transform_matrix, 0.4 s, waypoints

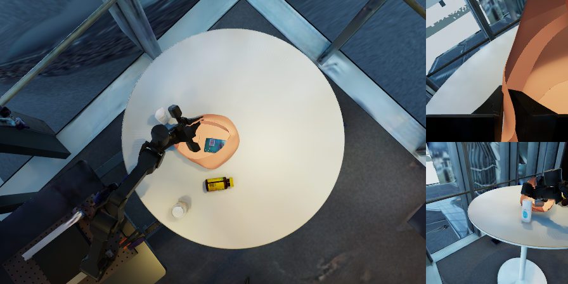R 663 120 101, 96 -16 -24, -26 -85 -45, 3. Camera 554 -73 1185, 7 9 -99, 72 -70 -1
matrix: 0.136 -0.255 0.957 0.663 -0.495 -0.854 -0.157 0.120 0.858 -0.452 -0.243 0.101; gripper: 0.003

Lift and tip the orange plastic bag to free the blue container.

matrix: -0.134 -0.155 0.979 0.656 -0.774 -0.600 -0.201 0.048 0.619 -0.785 -0.040 0.221; gripper: 0.000
